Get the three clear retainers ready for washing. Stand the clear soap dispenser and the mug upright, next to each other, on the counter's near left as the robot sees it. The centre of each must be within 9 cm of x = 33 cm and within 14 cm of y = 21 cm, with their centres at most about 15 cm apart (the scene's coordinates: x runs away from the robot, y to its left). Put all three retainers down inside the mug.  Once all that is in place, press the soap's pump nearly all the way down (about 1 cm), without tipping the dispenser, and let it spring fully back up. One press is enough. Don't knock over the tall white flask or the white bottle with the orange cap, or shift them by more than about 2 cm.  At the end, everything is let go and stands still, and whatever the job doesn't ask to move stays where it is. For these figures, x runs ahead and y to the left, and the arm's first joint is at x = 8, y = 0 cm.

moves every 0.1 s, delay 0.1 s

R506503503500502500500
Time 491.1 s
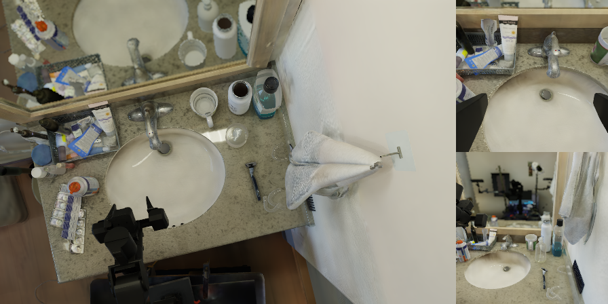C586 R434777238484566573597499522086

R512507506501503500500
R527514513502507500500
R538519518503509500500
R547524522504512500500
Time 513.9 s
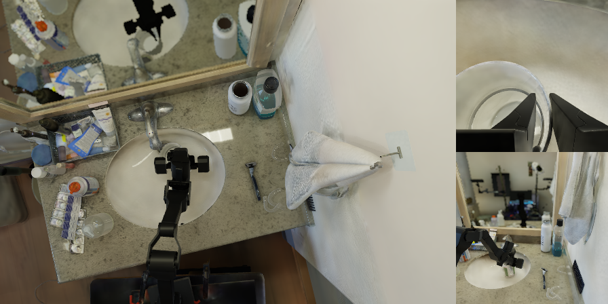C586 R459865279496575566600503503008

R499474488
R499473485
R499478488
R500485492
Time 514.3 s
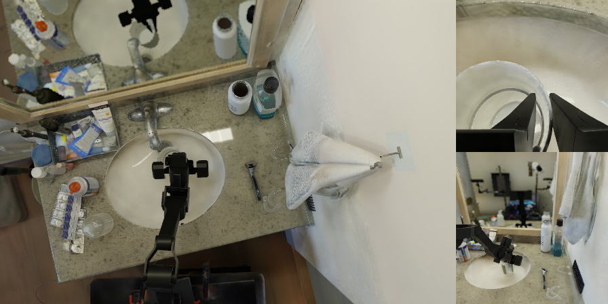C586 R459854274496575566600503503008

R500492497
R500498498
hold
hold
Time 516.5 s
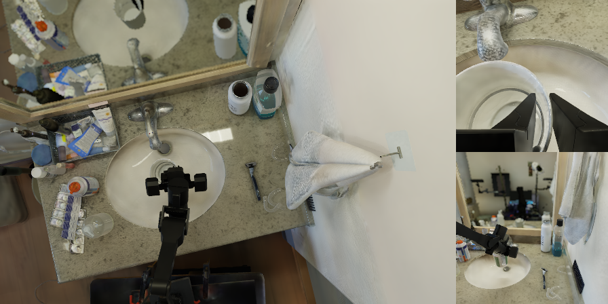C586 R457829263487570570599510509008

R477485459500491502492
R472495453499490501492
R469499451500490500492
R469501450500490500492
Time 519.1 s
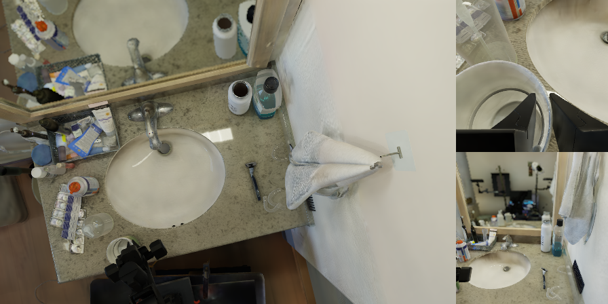C586 R421829203459569560588513546008

R500500500
hold
hold
hold
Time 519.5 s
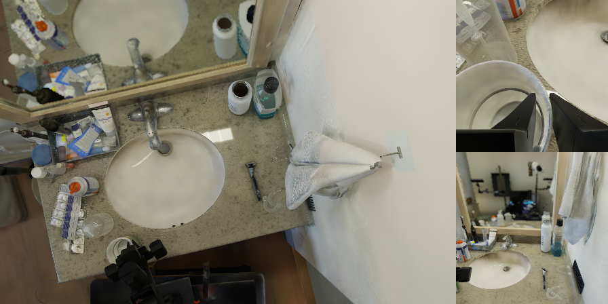C586 R421829203459569560588513546008

R500500500500500500507
hold
R500500500500500500514
R500500500500500500511
R500495500500499498515
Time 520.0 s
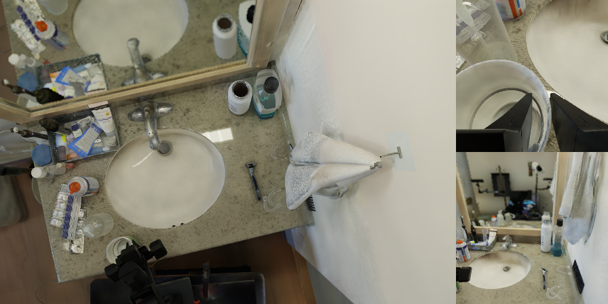C586 R421829203459569560588513546018

R501491499500498497505
R504482499499497493507
R506475499499496490500
R518474506497504490500
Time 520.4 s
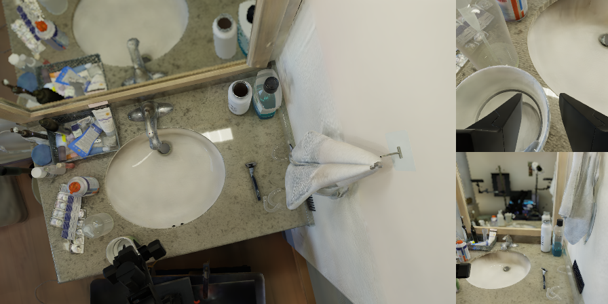C586 R421826203460571558587510548030

R530479513495512491500
R546489523494524495500
R557496530494531498500
R563505531493535500500
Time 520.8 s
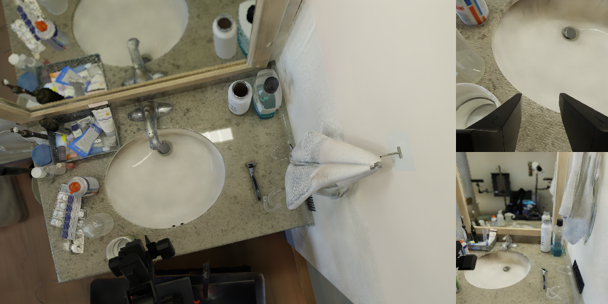C586 R435817210482579559596501528030

R564507531494535501500
R565511529494533501500
R566512528495531502500
R566512525495528502500
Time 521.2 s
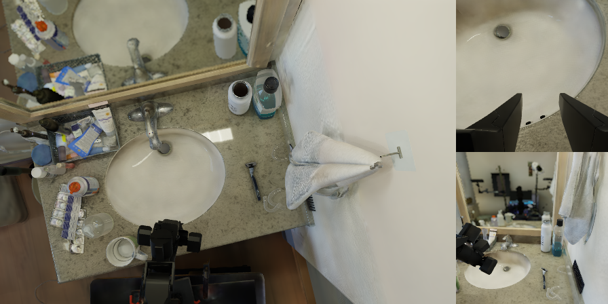C586 R457820220506583555599503486030

R566512523495527502500
R568511521495526502500
R568511519495525502500
R568512517496522503500
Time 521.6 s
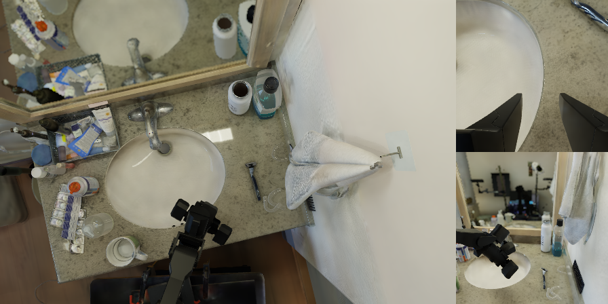C586 R487825231524588542584503446030

R568513515496521503500
R568515512496520503500
R567516512496519502500
R562520510497517502500
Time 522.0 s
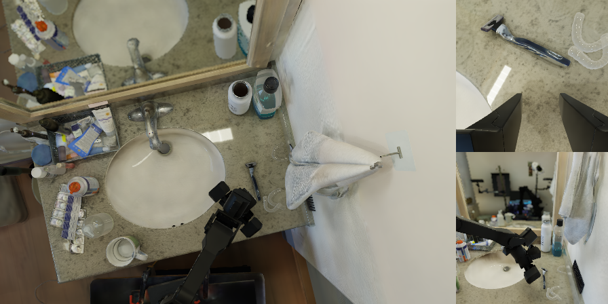C586 R515831237531591528565501424030

R557522509497514502500
R544524508498509502500
R534523508499505501500
R520518506
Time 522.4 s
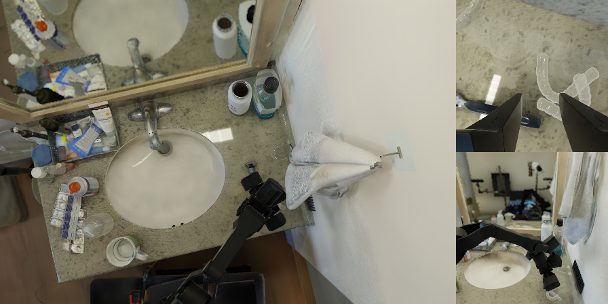C586 R535840240534592519550500413030

R512512504
R504506502
R501502501
hold
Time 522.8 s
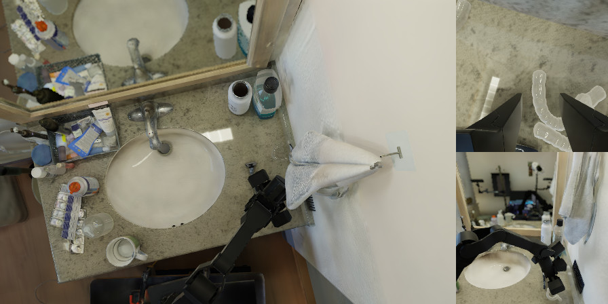C586 R540844242534592519549500413030

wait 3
R501503500
R501505500
R503509502499499500500
R504513503
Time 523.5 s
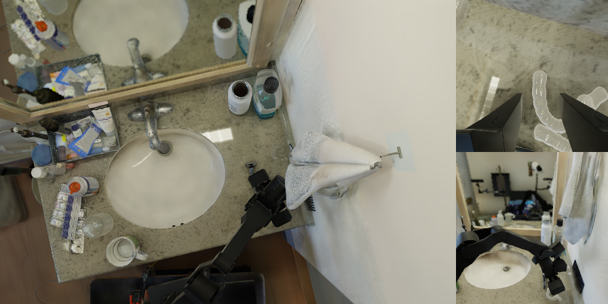C586 R540845242533592518549500413030

R504513502
R504511502
R502508501
R502505501
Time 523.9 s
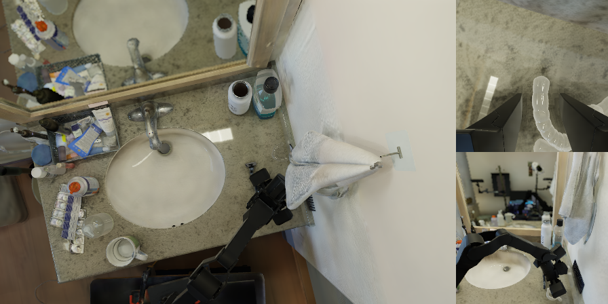C586 R541851243533593518550499413030

R501501501500500500470
R501500500500500500470
R501499500500500500484
R500499500500500500495
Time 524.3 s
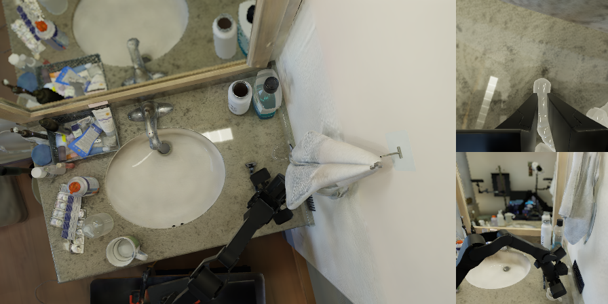C586 R542851243533593518550499413005

R500500501500499500495
R500499500500500500495
R499497500
R500493499
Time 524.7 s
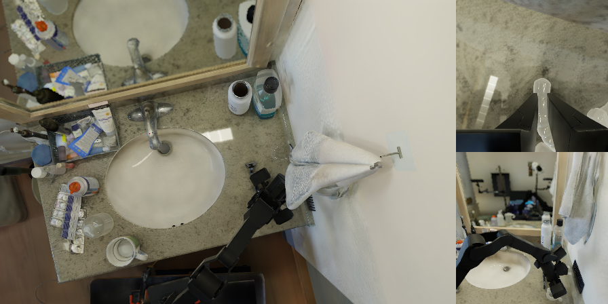C586 R542851243533593518550499414005

R498484498
R497476496
R497477496
R497482497
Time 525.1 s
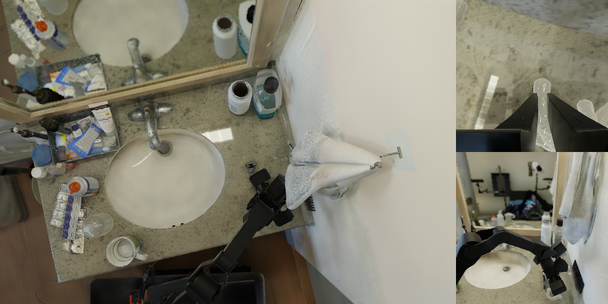C586 R541846242533593518550499414005

R498492499
R499497499
R500500500
hold
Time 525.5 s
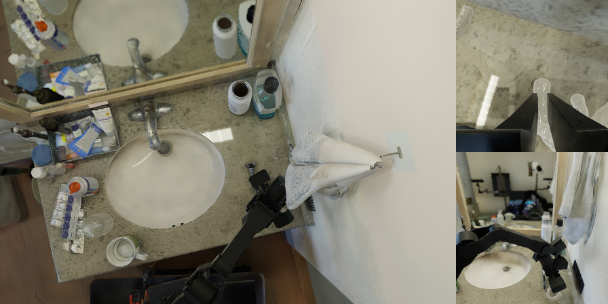C586 R540841241533593518550499414005

R491497499502499500495
R481494498503499501495
R460489497505499503495
R445484496506498504495
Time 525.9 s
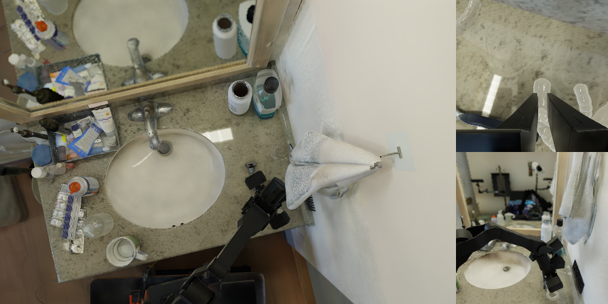C586 R535840241532592521551501414005

R433481493507497505495
R428480491508496506495
R427481488508496507495
R427481487508495507495
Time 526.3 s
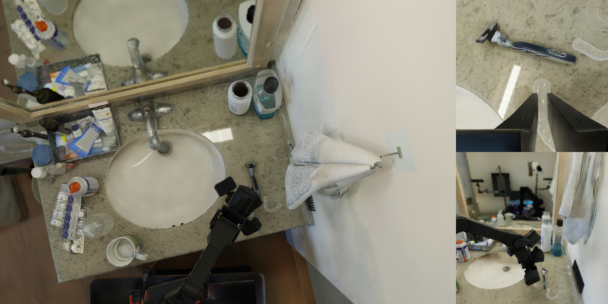C586 R509832238525592531554514417005

R427481484507493507495
R428481482507492508495
R429480479506490509495
R429481477505489509495
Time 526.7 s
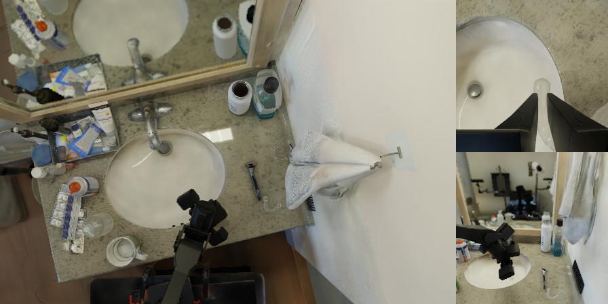C586 R480823232512590542559528424005

R430481475505487510495
R431481473504486511495
R431482471503484511495
R431485469501482511495
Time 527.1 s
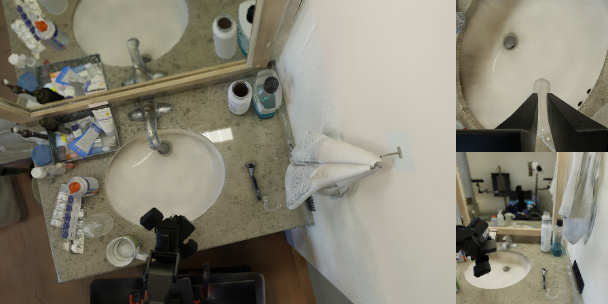C586 R452815222492587549567541438005

R431490466500480512495
R431493464499479512495
R436498464498480511495
R440500466497481511495
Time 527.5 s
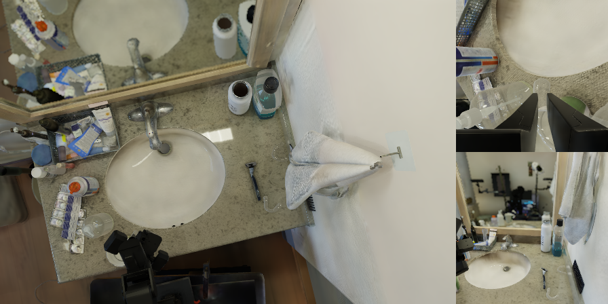C586 R425811209465583543574552458005

R458501476497487508495
R472500484498491505495
R488500492499496502495
R497501497
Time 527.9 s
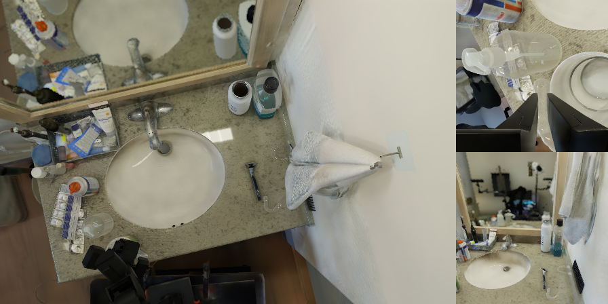C586 R409811200451580533575559469005

hold
hold
hold
hold
